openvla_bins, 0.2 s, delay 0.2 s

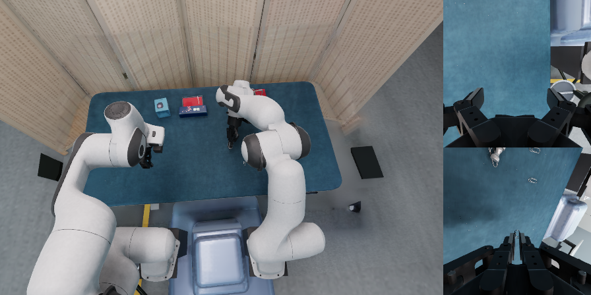R 47 -16 1180, -16 94 30, 32 34 -88, 7. L -281 29 893, -1 40 92, -1 92 -40, 85. Camera 1149, 2 -39 -92

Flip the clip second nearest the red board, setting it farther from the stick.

123 137 125 119 176 129 19 128 128 128 128 128 128 255
